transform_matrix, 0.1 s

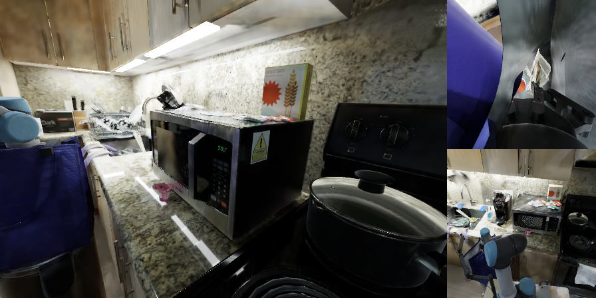R 325 410 20, 4 13 -99, -35 -93 -14, 42. Camera 353 -462 337, 71 66 -26, 69 -73 4
matrix: 0.934 -0.354 0.041 0.325 -0.356 -0.925 0.131 0.410 -0.009 -0.137 -0.991 0.020; gripper: 0.042

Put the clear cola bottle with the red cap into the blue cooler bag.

matrix: 0.934 -0.351 0.067 0.321 -0.357 -0.926 0.125 0.405 0.018 -0.141 -0.990 0.056
